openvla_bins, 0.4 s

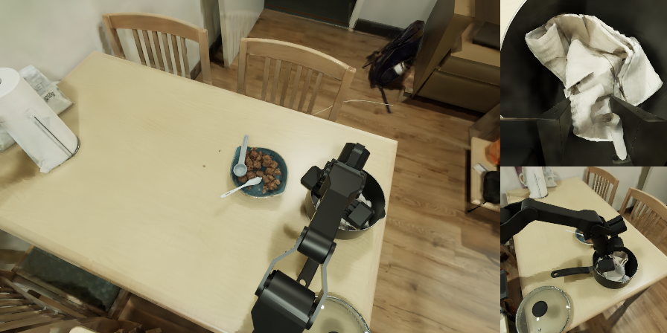R 233 97 753, 25 28 93, 70 61 -37, 40. Camera 765, 1 -51 -86

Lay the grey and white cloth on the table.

130 113 97 137 136 123 0
